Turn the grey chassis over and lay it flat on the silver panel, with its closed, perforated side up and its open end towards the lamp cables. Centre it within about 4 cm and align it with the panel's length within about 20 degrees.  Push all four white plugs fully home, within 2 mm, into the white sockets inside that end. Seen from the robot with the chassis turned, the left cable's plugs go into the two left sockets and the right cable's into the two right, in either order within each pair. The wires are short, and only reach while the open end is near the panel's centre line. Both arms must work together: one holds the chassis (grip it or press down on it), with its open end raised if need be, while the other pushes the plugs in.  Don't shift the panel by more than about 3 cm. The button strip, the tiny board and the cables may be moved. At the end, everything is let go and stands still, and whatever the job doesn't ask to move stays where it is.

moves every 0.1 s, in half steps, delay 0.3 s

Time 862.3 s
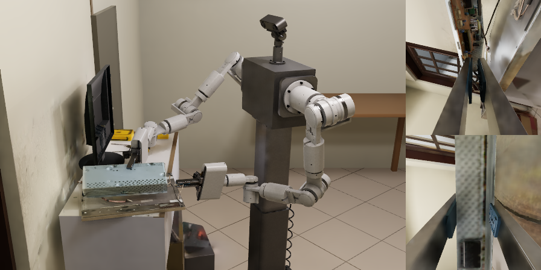C520 R431689665484524404494597525030e491672791 L476699660409487461483598506006e601706647 E500530

R508504503 L505498497433488473500
R515506505 L503500497434488472500e513500513
R519508506 L504500495434488470500
R522510505 L504500495434486470500
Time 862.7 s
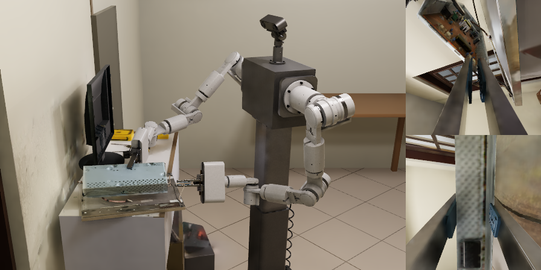C520 R431689665484524404494597525030e491672792 L477698660410484460501592460006e602706648 E500530

R521510507 L504500495437486468500
R515510505 L503500497453490476500
R511508504 L501500498470496484500e498502493
R506502502 L501500498485498493500e496502488
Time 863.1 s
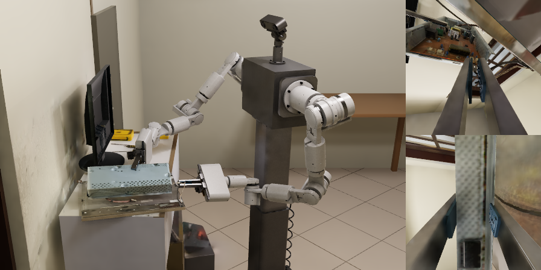C520 R435690666484524404494597525030e493676795 L478698658410485459528550418006e605706651 E500530

hold
hold
hold
hold
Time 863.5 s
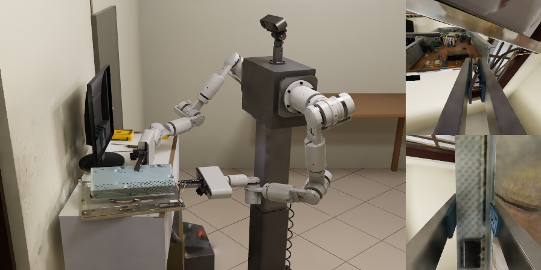C520 R437691667484524404494597525030e494678796 L479699658410486459536530412006e606706651 E500530

hold
hold
hold
hold
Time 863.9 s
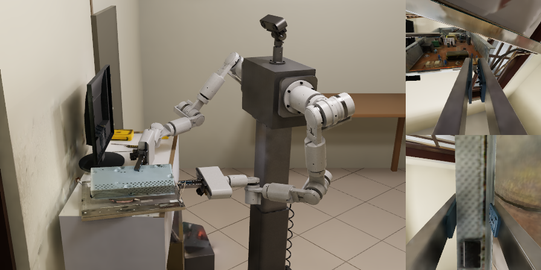C520 R437691667484524404494597525030e494678796 L479699658410486459536530412006e606706651 E500530

hold
hold
L498498499
L496498499
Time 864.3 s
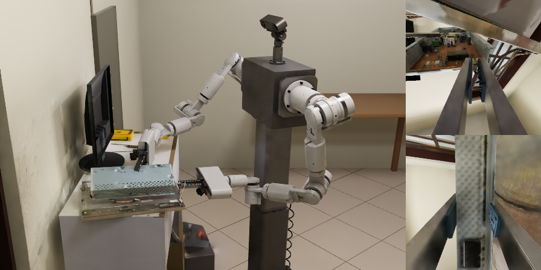C520 R437691667484524404494597525030e494678796 L479699658410486459536530412006e605706651 E500530

L494498498
L493498496
L492498497
L496498499
L496498499e492502485
L494500498500502500500e491502482
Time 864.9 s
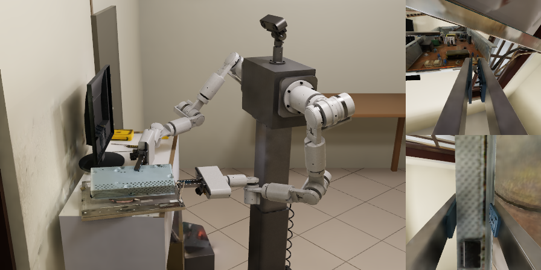C520 R437691667484524404494597525030e494678796 L478698658410485459535530411007e605706651 E500530

L494498498
L496498499
L494498498
L494500498498502499500
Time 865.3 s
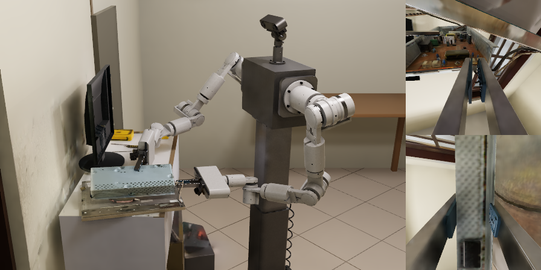C520 R437691667484524404494597525030e494678796 L477698657410485459535530411007e603706649 E500530

L494500498
L494500498
L494498498
L494498498500502500500
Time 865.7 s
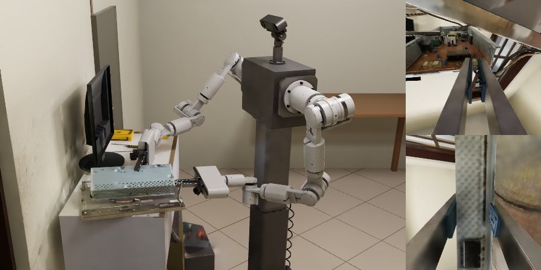C520 R437691667484524404494597525030e494678796 L475697657409485460534530411007e602706648 E500530

hold
hold
hold
hold
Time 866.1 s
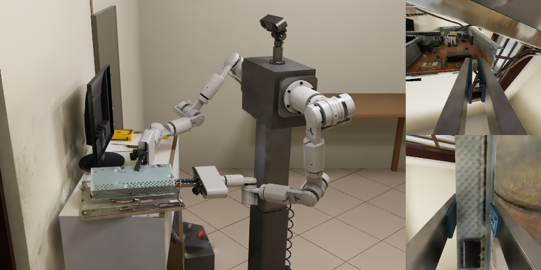C520 R437691667484524404494597525030e494678796 L474697657409485461533529410007e602706648 E500530

L501502498
L499502496
L499502496
hold
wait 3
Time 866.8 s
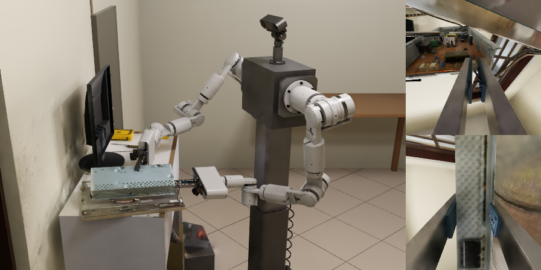C520 R437691667484524404494597525030e494678796 L474697656409485461533529410007e602706647 E500530

hold
L498502499
L496502499
L496500499
L494500498
L494500498
hold
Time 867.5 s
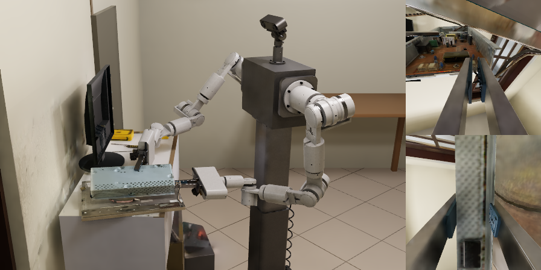C520 R437691667484524404494597525030e494678796 L474697656409485461533529410007e602706647 E500530

L496502499
L496502499
hold
hold
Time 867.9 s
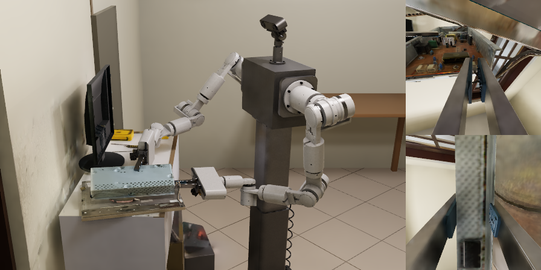C520 R437691667484524404494597525030e494678796 L473698656409485462533529410007e601706647 E500530

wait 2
L497500501
hold
L497498501
L494498500
L496500501
L496500501
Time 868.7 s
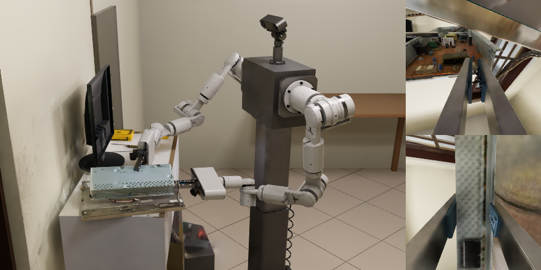C520 R437691667483524404494597525030e494678796 L472698655409485461533529410007e600706647 E500530

L494500498
L496500499
L496500501e488500492
Le488500492
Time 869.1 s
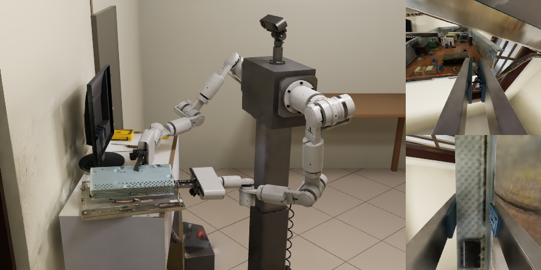C520 R437691667483524404494597525030e494678796 L472697655409485461533529410007e599706647 E500530

hold
hold
hold
hold
